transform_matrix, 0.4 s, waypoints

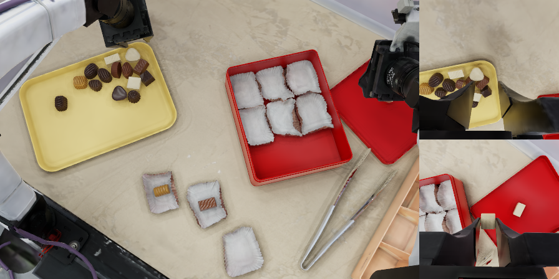R 568 -106 110, 54 39 -75, 55 -83 -4, 26. L 414 348 76, 36 22 -91, 69 -72 10, 43. Camera 153 -2 751, 22 14 -96, 53 -85 0
right matrix: 0.639 0.551 0.536 0.568 0.388 -0.833 0.394 -0.106 0.664 -0.044 -0.746 0.110; gripper: 0.026
left matrix: 0.628 0.690 0.361 0.414 0.661 -0.717 0.220 0.348 0.411 0.101 -0.906 0.076; gripper: 0.043

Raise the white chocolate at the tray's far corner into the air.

right matrix: 0.607 0.554 0.570 0.590 0.400 -0.832 0.383 -0.113 0.687 -0.005 -0.727 0.088; gripper: 0.015
left matrix: 0.630 0.705 0.325 0.406 0.663 -0.707 0.247 0.356 0.404 0.060 -0.913 0.071; gripper: 0.044
